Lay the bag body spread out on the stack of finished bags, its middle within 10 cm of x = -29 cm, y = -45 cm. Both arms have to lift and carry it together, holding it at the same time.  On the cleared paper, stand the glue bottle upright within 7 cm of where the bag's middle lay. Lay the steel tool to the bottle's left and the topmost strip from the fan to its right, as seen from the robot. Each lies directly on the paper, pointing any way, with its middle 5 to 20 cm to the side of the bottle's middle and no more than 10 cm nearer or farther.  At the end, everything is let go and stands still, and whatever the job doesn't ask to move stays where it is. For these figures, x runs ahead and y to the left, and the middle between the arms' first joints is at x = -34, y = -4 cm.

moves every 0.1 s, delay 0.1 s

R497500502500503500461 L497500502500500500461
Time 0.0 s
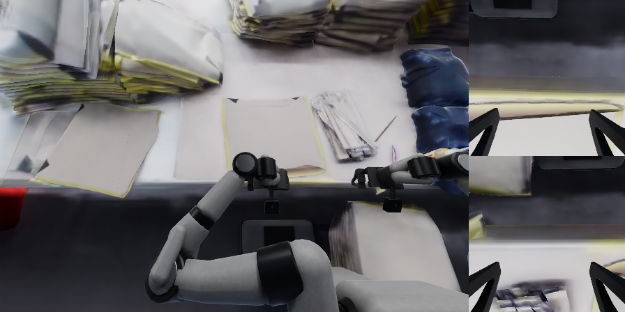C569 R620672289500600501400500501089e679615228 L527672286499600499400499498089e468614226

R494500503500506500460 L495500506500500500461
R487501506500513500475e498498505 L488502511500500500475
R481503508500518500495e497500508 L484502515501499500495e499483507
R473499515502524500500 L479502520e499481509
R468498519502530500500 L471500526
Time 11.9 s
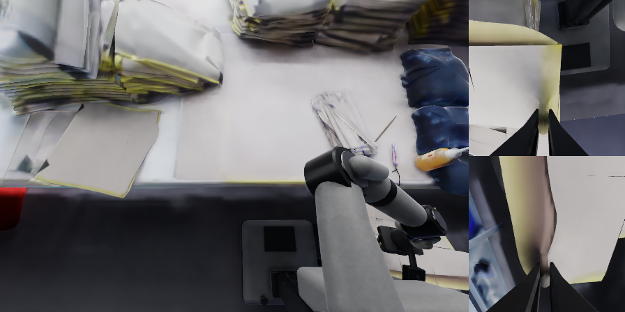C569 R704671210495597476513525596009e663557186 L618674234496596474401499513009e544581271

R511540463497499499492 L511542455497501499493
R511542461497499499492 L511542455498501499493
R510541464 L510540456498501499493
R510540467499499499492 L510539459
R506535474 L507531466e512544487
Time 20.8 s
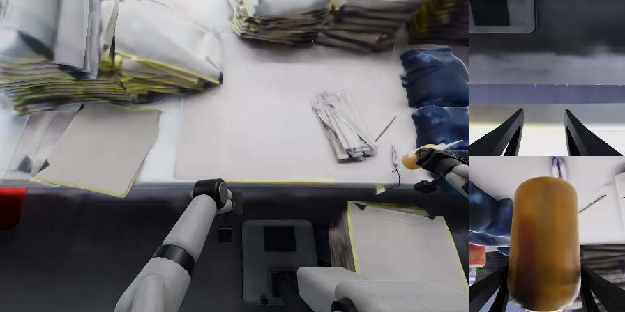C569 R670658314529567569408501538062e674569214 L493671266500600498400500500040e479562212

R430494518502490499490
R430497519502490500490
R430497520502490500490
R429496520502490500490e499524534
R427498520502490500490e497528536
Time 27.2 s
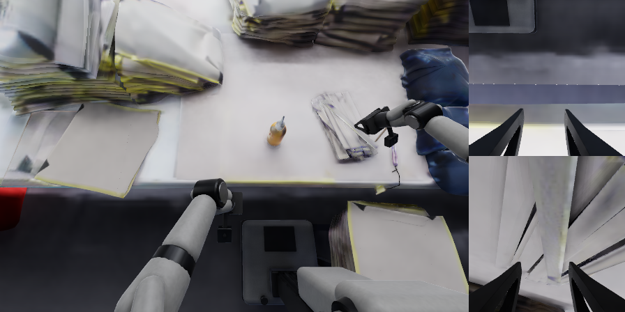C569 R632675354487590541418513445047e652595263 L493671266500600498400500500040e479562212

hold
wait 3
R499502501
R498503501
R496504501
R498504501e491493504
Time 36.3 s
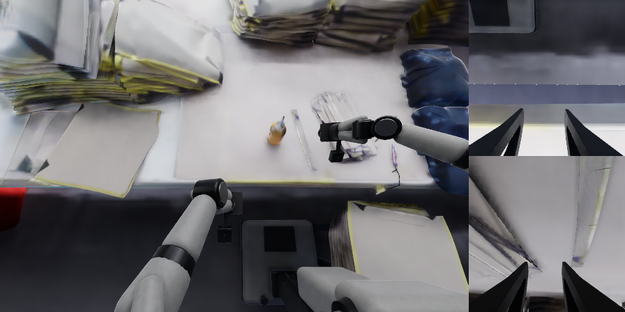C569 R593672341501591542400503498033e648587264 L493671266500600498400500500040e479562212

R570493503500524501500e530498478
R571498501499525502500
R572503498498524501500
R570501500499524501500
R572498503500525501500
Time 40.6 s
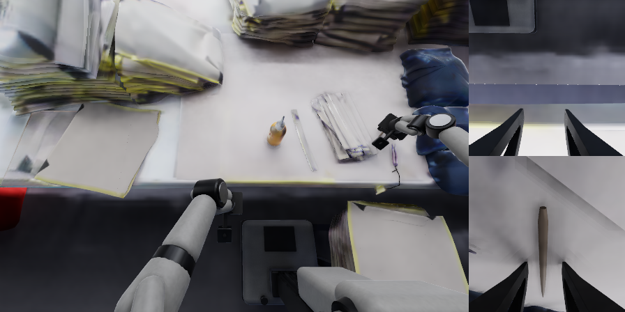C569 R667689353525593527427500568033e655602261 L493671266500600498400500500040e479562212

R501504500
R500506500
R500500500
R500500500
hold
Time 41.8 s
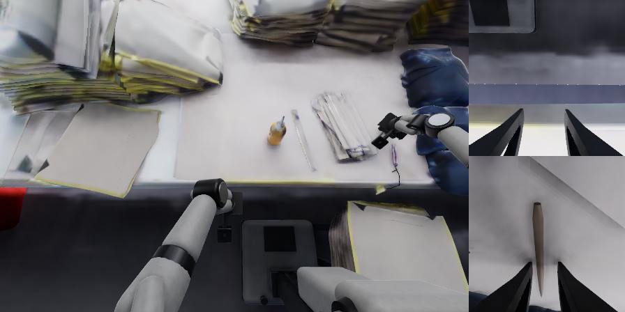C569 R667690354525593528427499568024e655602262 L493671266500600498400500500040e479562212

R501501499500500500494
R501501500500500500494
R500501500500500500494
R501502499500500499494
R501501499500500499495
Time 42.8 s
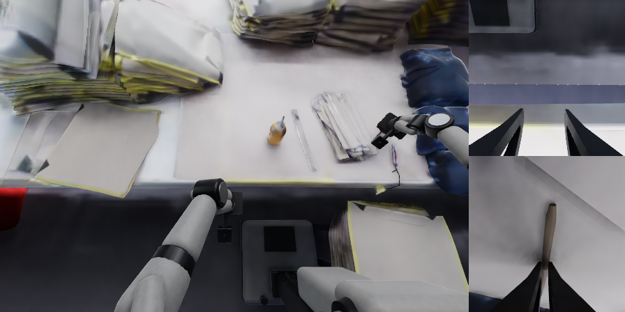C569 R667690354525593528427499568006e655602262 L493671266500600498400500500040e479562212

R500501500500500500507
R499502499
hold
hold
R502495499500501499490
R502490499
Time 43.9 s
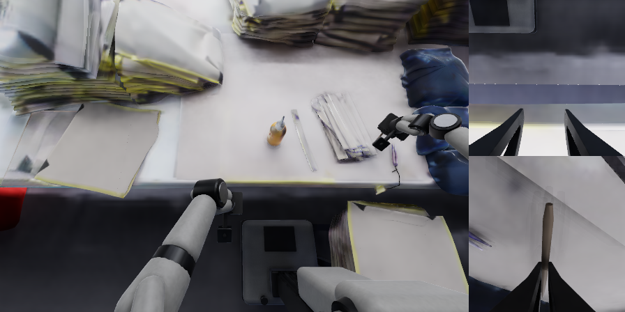C569 R661682348525593526426501568006e660595257 L493671266500600498400500500040e479562212

R458465477502494500494
R449475472501489500494
R445479471502486500494
R441485471502481500494e508491487
R440488471502477499494e506496491
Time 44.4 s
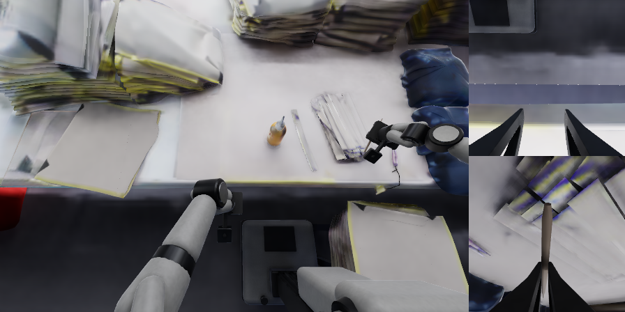C569 R635672333519593531415499552006e665585248 L493671266500600498400500500040e479562212

R442492470501475499494
R440496466500474500494
R437493470501473500494
R433490472502473501494
R430491471502472502494
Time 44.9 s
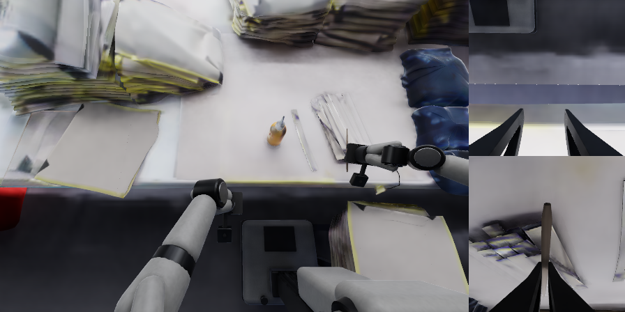C569 R606671316505593536401501511006e665585248 L493671266500600498400500500040e479562212

R431493468501472501494e490513516
R432494470501473501494e486518520
R432496471501475501494
R432498475501479501494
R429499479501482500494
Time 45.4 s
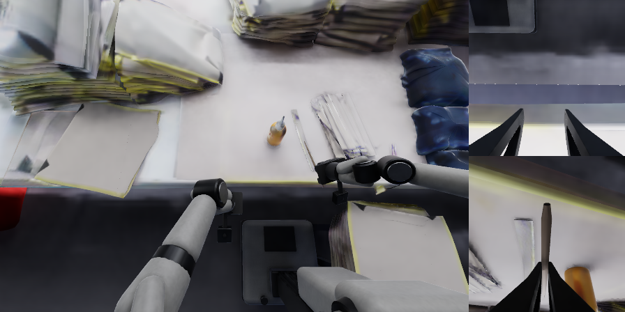C569 R573670300487593535406500466006e657592257 L493671266500600498400500500040e479562212

R429501488501487500494
R432504497501492500494e452532528
R437506511500498501494e449533523
R440507521500503501494
R450509534501507500494
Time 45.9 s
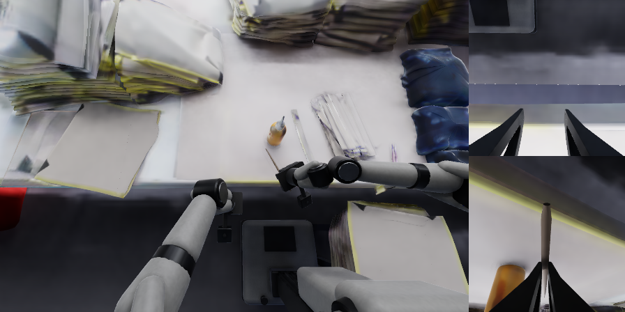C569 R541674299483593533411500454006e635605270 L493671266500600498400500500040e479562212

R454509540501509501494
R464510544501509501494
R471512544500509501494
R476513535500506502494
R479512527500505502494
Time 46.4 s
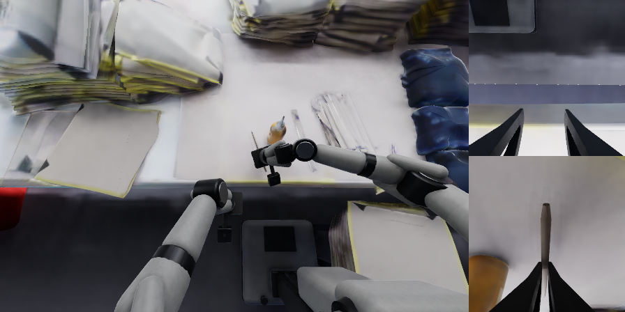C569 R525683320490593536405502469006e612612274 L493671266500600498400500500040e479562212

R484510515
R487507509
R492504505
R494501503
R495498502500500501528
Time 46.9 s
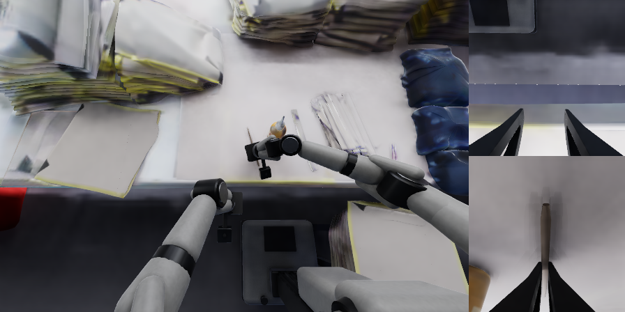C569 R521689327491593536404501473006e601613273 L493671266500600498400500500040e479562212

R496497502500500501528
R496495501501499501522e501503500
R498496501501499501505e502503500
R498497500
R500497502
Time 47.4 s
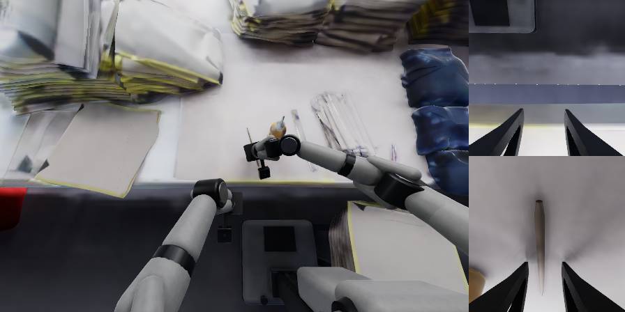C569 R520689327490593536404500472033e600614273 L493671266500600498400500500040e479562212

R500497503
R500497502
R500498501
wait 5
R500495498
R500490496
R503481491500503500500
R507476486500506500500
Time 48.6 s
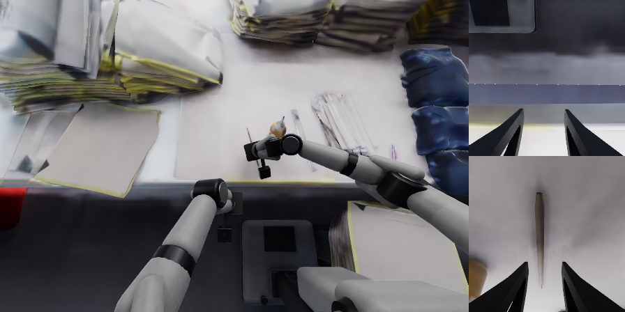C569 R519685326489593536404500472033e603614273 L493671266500600498400500500040e479562212

R513468480501509500500
R519465475502512499500
R523465472502515499500
R525467471502517499500
R523475474501515499500
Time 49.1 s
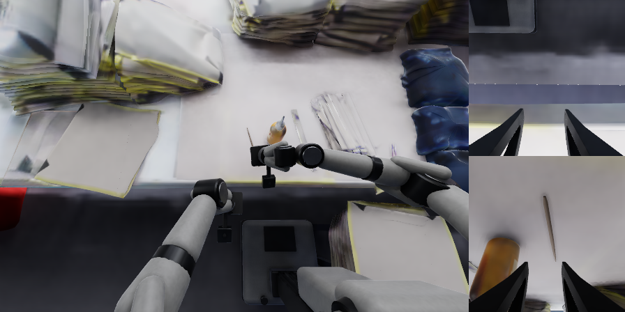C569 R525666314495591541400499491033e616612274 L493671266500600498400500500040e479562212

R520480478501513499500e515478501
R514488486501509499500e508472503
R510489493502505498500
R505494499501503499500
R503500498
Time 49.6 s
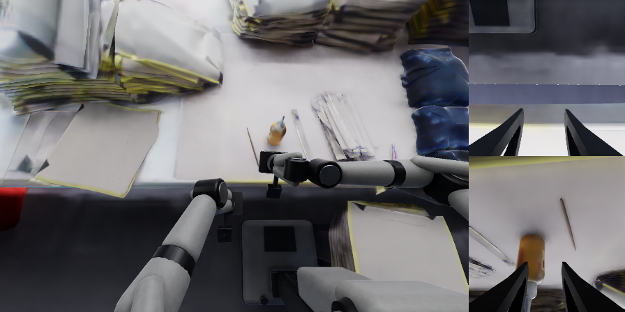C569 R532658306502590543400499507033e622605274 L493671266500600498400500500040e479562212

R502503499
R502503499
R502502499
R502502499e500496500
R502502499
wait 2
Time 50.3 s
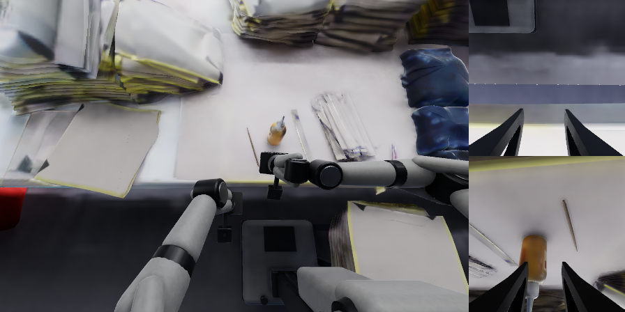C569 R532658305503590543400500507033e622604274 L493671266500600498400500500040e479562212

hold
hold
hold
hold
hold
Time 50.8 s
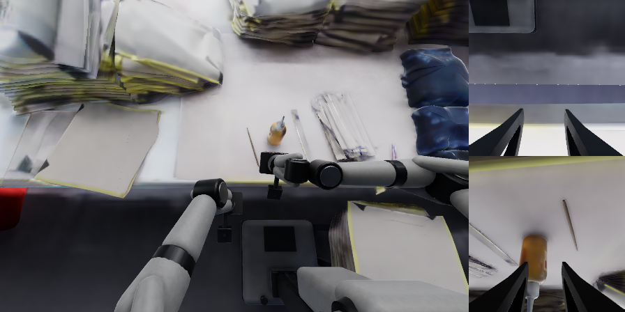C569 R533658305504590543400500508033e622604274 L493671266500600498400500500040e479562212

hold
hold
hold
hold
hold
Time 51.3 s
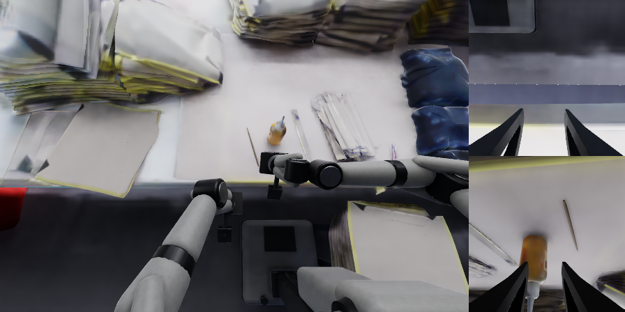C569 R533658305504590543400500508033e622604274 L493671266500600498400500500040e479562212

hold
hold
hold
hold
hold
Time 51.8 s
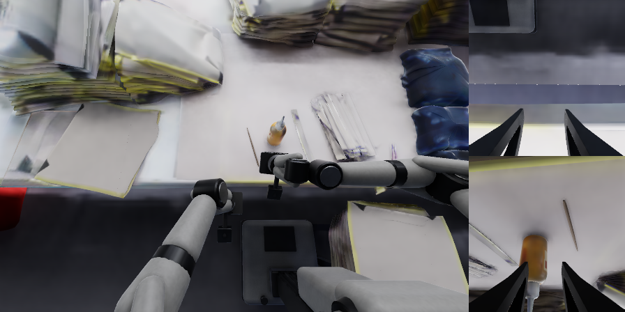C569 R533658305504590543400500508033e622604274 L493671266500600498400500500040e479562212

done
